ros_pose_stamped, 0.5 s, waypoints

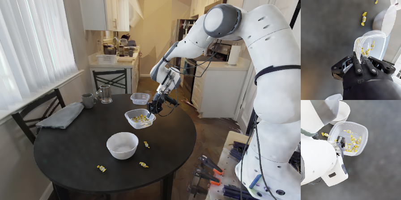R 597 -131 93, 22 47 -86, 35 78 52, 17. Camera 118 559 594, 52 -75 -42, -82 -58 2
pose: {position: {x: 0.5966, y: -0.1308, z: 0.0926}, orientation: {x: 0.201, y: 0.942, z: 0.262, w: 0.061}}
gripper: {position: 0.0166}

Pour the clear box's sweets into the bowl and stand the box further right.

pose: {position: {x: 0.5955, y: -0.1314, z: 0.0915}, orientation: {x: 0.196, y: 0.944, z: 0.261, w: 0.053}}
gripper: {position: 0.0159}
